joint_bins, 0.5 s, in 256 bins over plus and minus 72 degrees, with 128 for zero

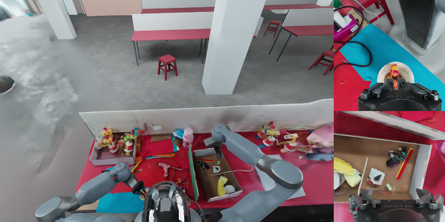R joints 65 33 -100 96 13 -16 -76, 483 -358 225, 8 -13 -99, 96 27 5, 94. L joints 6 -19 44 -121 -2 1 70, 271 159 79, -15 -36 -92, -72 68 -14, 10. Camera -71 -9 1245, 71 0 -71, -3 -100 -2

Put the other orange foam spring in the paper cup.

128 128 128 128 128 128 128 233 128 128 128 128 128 128 128 63
